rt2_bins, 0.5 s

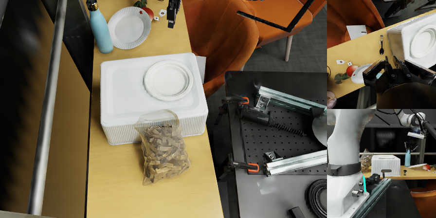R 585 -343 219, 9 24 -97, 15 96 25, 26. Camera 568 359 879, 3 -45 -89, -100 -6 -1

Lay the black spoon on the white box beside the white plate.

0 131 131 71 94 139 158 45
